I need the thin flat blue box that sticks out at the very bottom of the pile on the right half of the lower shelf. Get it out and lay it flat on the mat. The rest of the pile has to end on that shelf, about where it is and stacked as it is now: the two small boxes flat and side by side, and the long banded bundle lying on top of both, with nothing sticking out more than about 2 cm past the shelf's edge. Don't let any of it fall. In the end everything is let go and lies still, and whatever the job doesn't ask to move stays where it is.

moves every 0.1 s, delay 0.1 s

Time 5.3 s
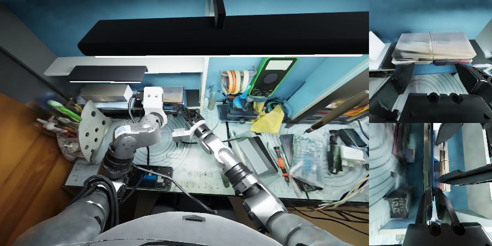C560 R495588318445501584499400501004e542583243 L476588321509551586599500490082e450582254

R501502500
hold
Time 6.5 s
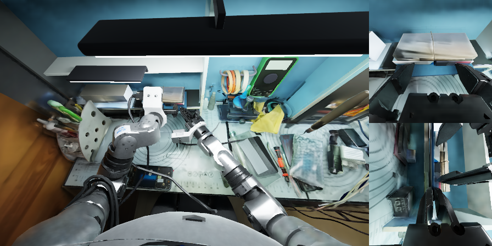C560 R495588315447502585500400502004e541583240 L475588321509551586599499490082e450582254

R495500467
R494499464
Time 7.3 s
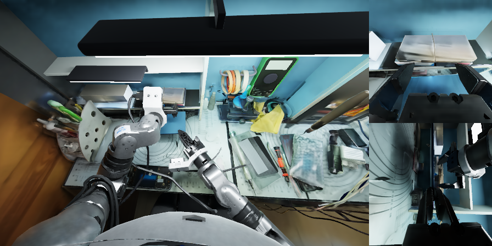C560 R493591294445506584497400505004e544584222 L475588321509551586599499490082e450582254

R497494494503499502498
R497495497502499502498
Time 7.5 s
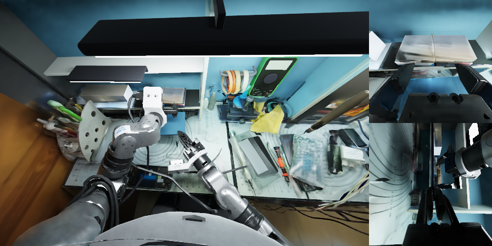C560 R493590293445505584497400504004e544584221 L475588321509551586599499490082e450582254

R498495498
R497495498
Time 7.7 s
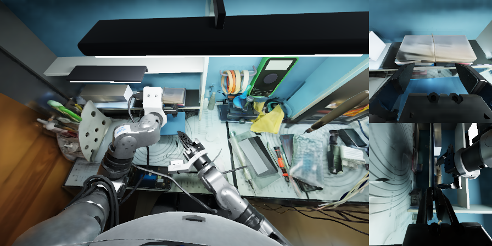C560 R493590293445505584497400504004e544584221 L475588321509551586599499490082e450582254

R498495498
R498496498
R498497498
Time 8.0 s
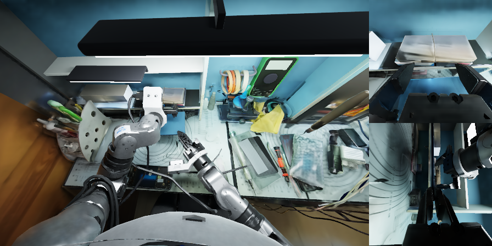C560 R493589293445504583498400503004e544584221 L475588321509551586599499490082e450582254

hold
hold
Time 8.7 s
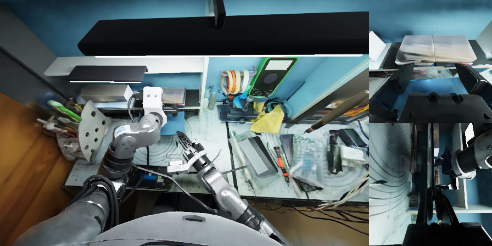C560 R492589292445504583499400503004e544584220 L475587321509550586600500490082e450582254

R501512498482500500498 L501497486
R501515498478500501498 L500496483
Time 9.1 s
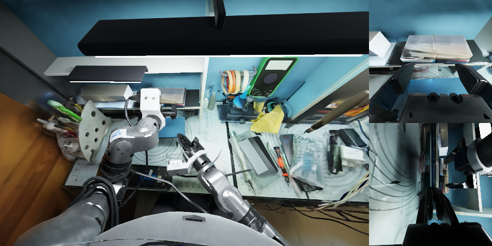C560 R493593292445521581498403524004e544584220 L474585317508550586600500491082e450582252

R500522499476501500498 L497492482
R501519500481500500498 L498494486
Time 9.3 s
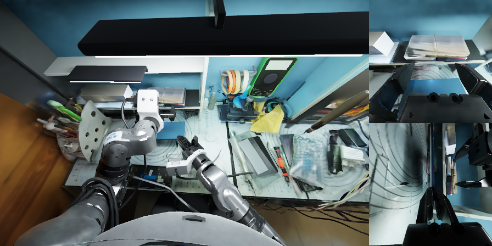C560 R492597292446532577499407537004e543584220 L474584315508549587600500491082e449583251

R501514500486500501498 L499496489
R501509500492500500514 L499500493
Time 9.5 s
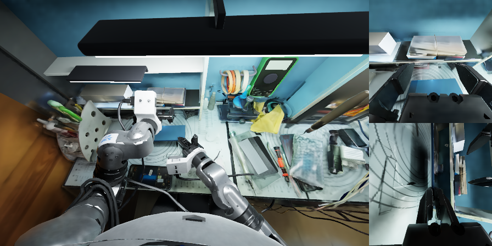C560 R492599292446540574499412547004e542585221 L473582313508549587600499491082e449583251

R501508500496500500506 L500502495
R501508501498500500516 L501503497
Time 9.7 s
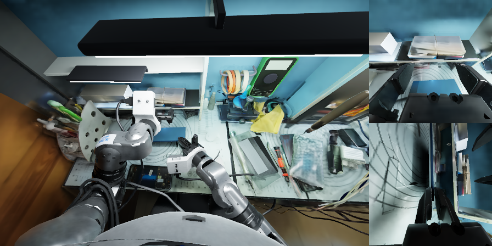C560 R492600292445543572499414550009e542585221 L473582312508549587600499491082e449583251

R501509501499500500511 L501503497
R501510500499500500524 L501503497
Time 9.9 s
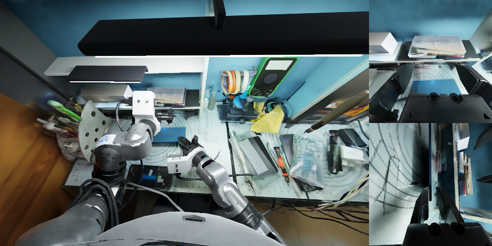C560 R493601292446543572499414551017e542585221 L473582312508549587600499491082e449583251

R500510500499500500518 L501502498
R500508500499500500522
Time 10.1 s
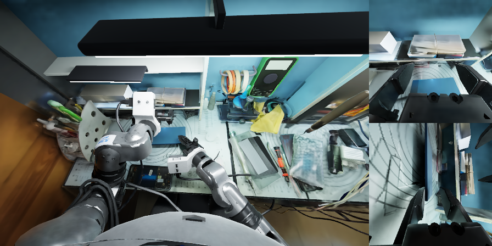C560 R493602292446543572500414550033e542585222 L473582312509550586600499490082e449583250

R500507499499499499513
R500504500499499500507
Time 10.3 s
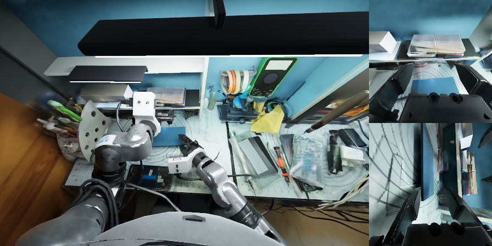C560 R493604292446543572500414551049e542585222 L473582312509550586600499490082e449583250

R500504500
R501503500
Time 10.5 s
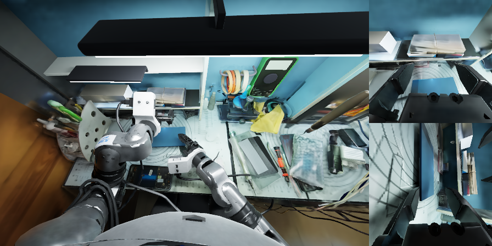C560 R493604292446543572500414551050e542585222 L473582311509550586600499490082e449583250

R501503500
R501503500
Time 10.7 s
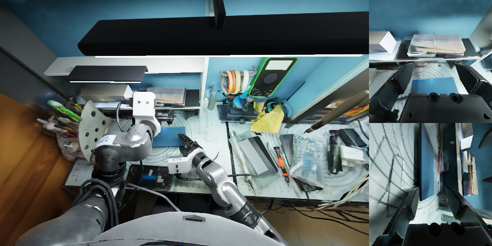C560 R493604292445543572500414551050e542585222 L473582311509550586600499490082e449583250

R501503500
R501502500
hold
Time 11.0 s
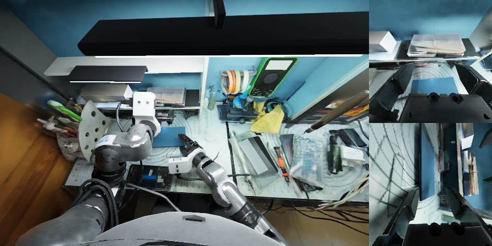C560 R493604292445543572499414551050e542585222 L473582311509550586600499490082e449583250

hold
hold
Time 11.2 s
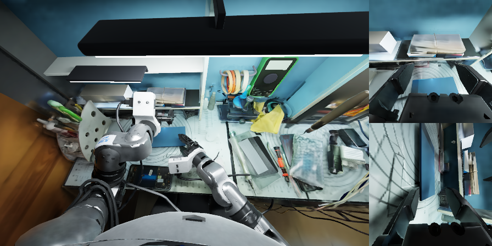C560 R493604292445543572499414551050e542585222 L473582311509550586600499490082e449583250

R503502495
R505503491499500499500
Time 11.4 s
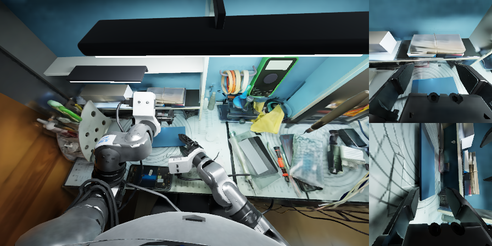C560 R493605292445543572499414551050e542585222 L473582311509550586600499490082e449583250

R510498486
R513493483
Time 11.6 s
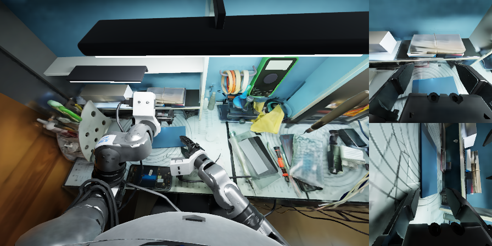C560 R495606290446545571499415553050e544584219 L473582311509550586600499490082e449583250

R516482484
R517473488
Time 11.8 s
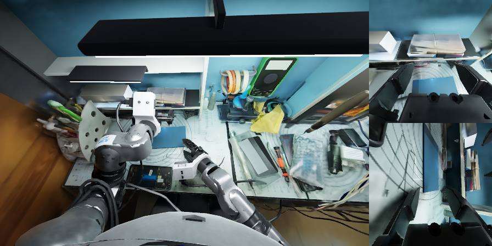C560 R497605287446546571498415553050e546583217 L473582311509550586600499490082e449583250

R515466494
R513466497
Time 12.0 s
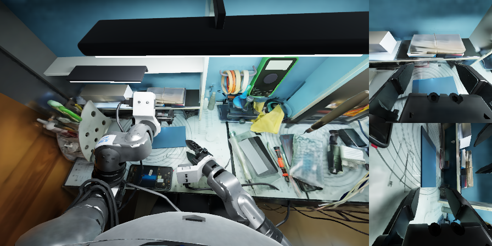C560 R500600285446545571498415553050e548582215 L473582311509550586600499490082e449583250

R509477499
R505489499
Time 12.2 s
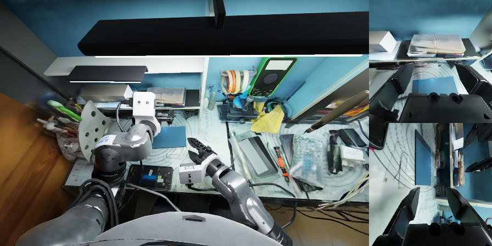C560 R502594285445544571499414552050e549581214 L473582311509550586600499490082e449583250

R502498499
hold
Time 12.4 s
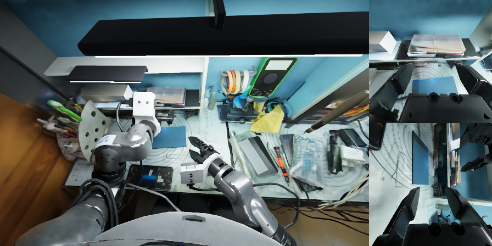C560 R502593285445544571499414552050e550581213 L473582311509550586600499490082e449583250

hold
hold
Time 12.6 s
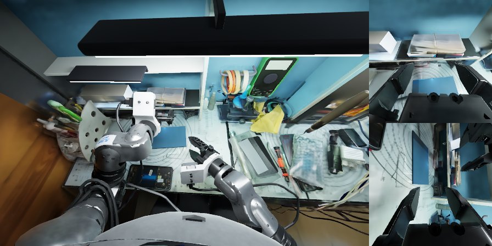C560 R502593285445544571499415552050e550581213 L473582311509550586600499490082e449583250

hold
hold
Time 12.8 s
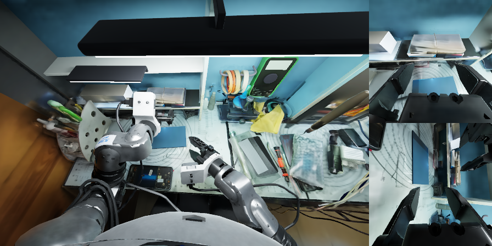C560 R502593285445544571499415552050e550581213 L473582311509550586600499490082e449583250

hold
hold
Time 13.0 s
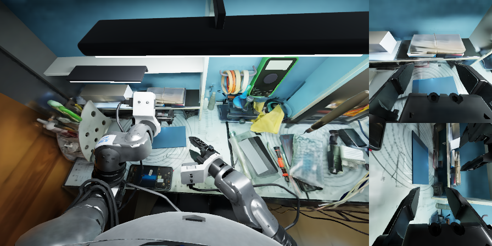C560 R502593285445544571499415552050e550581213 L473582311509550586600499490082e449583250

hold
hold
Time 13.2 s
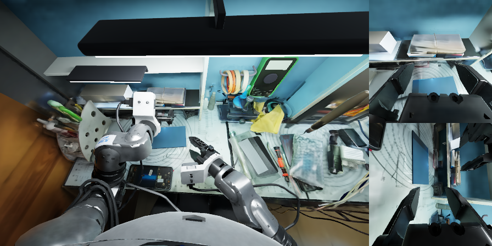C560 R502593285445544571499415552050e550581213 L473582311509550586600499490082e449583250

hold
hold
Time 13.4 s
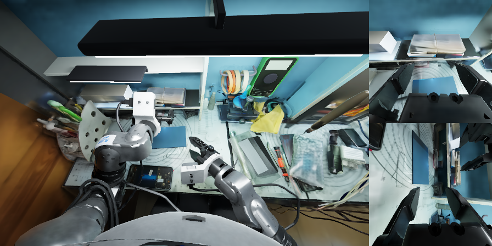C560 R502593285445544571499415552050e550581213 L473582311509550586600499490082e449583250

hold
hold
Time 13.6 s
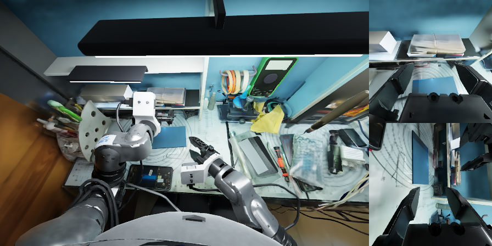C560 R502593285445544571499415552050e550581213 L473582311509550586600499490082e449583250

hold
hold
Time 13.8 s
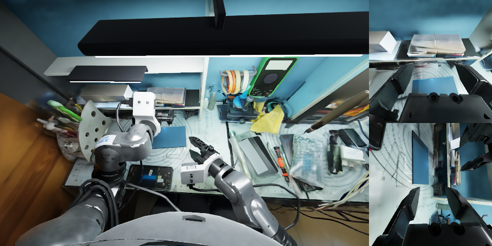C560 R502593285445544571499415552050e550581213 L473582311509550586600499490082e449583250

done
